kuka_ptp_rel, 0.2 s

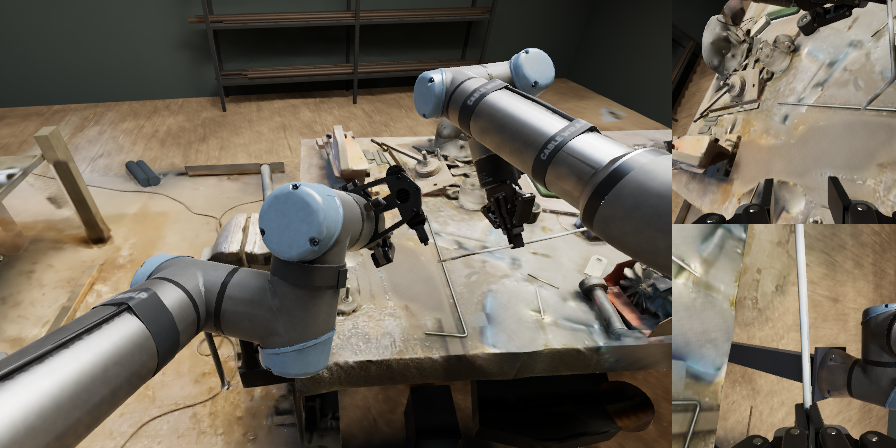R joints -81 -116 -64 -135 91 90, 473 -370 245, -70 -10 -70, -70 -9 71, 6. L joints -114 -87 -117 -13 80 57, 482 -100 318, 65 -49 -58, -75 -26 -62, 40. Camera 5 60 712, 77 -13 -62, -17 -99 0

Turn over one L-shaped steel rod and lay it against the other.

R: GRIP(0.0)
L: PTP_REL {A1 6.35, A2 3.06, A3 0.58, A4 -6.50, A5 -0.98, A6 -1.39}
L: GRIP(40.4)
